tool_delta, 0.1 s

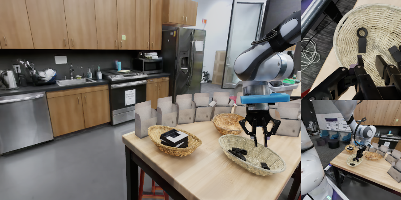R 415 338 534, 2 89 -45, -90 21 38, 27. Camera 423, 0 31 95, 100 -1 0

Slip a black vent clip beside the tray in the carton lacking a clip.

R503498517501502500501
